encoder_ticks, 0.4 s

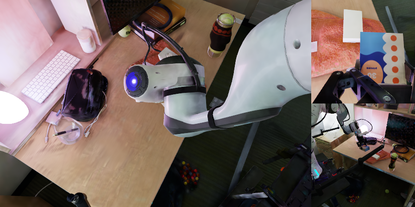R joints 16 44 -5 -101 -42 129 -49, 620 21 152, 2 -58 -82, -100 -3 0, 73. Camera 413 351 804, 32 -32 -89, -69 -72 1
2234,2554,1994,895,1572,3520,1493,73

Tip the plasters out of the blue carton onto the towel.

2235,2557,1992,896,1573,3522,1494,73
